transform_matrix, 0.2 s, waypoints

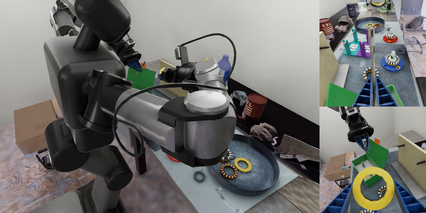R 304 -46 256, 4 93 -38, 98 -12 -19, 64. L 293 184 186, 15 -93 -33, -99 -15 -2, 5. Camera -111 -650 659, 42 67 -62, 84 -54 0
right matrix: 0.218 0.975 0.042 0.304 0.358 -0.120 0.926 -0.046 0.908 -0.187 -0.376 0.256; gripper: 0.064
left matrix: 0.030 -0.989 0.146 0.293 -0.326 -0.148 -0.934 0.184 0.945 -0.019 -0.327 0.186; gripper: 0.005

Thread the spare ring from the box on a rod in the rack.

right matrix: 0.239 0.971 0.007 0.301 0.289 -0.078 0.954 0.020 0.927 -0.226 -0.299 0.266; gripper: 0.053
left matrix: 0.055 -0.984 0.169 0.287 -0.272 -0.178 -0.946 0.205 0.961 0.005 -0.278 0.181; gripper: 0.000
